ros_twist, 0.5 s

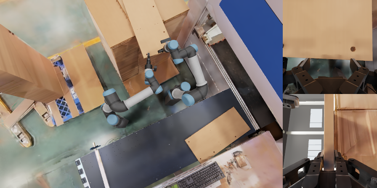R -412 163 481, -91 42 0, 0 0 -100, 18. L -372 307 542, -34 3 -94, 6 100 1, 85. Camera 196 -194 1941, -18 8 -98, 42 91 0

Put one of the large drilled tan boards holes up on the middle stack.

right_twist: {linear: {x: -0.015, y: 0.010, z: 0.000}, angular: {x: 0.00, y: 0.00, z: 0.00}}
right_gripper: {position: 0.000}
left_twist: {linear: {x: 0.000, y: 0.000, z: 0.000}, angular: {x: 0.00, y: 0.00, z: 0.00}}
left_gripper: {position: 0.085}
